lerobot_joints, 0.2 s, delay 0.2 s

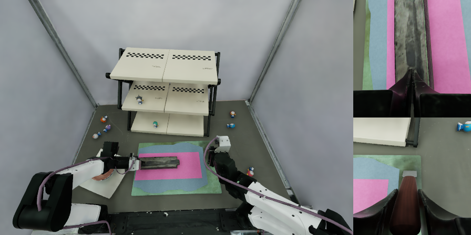R joints 38 51 17 10 34 15, 276 -203 112, 94 2 -35, 1 -100 -2, 31. L joints -6 80 29 -10 57 83, 255 157 45, 18 -86 -48, -92 2 -39, 0. Camera -88 -24 811, 65 0 -76, -2 -100 -1
{"right_j1.pos": 37.7, "right_j2.pos": 50.8, "right_j3.pos": 17.2, "right_j4.pos": 10.4, "right_j5.pos": 34.2, "right_j6.pos": 14.7, "right_grip.pos": 37, "left_j1.pos": -5.8, "left_j2.pos": 80.2, "left_j3.pos": 29.2, "left_j4.pos": -9.7, "left_j5.pos": 57.0, "left_j6.pos": 83.5, "left_grip.pos": 0}

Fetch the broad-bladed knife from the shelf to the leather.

{"right_j1.pos": 38.8, "right_j2.pos": 53.2, "right_j3.pos": 18.4, "right_j4.pos": -8.1, "right_j5.pos": 29.8, "right_j6.pos": 24.9, "right_grip.pos": 30, "left_j1.pos": -6.2, "left_j2.pos": 81.3, "left_j3.pos": 27.9, "left_j4.pos": -12.5, "left_j5.pos": 52.1, "left_j6.pos": 83.6, "left_grip.pos": 0}
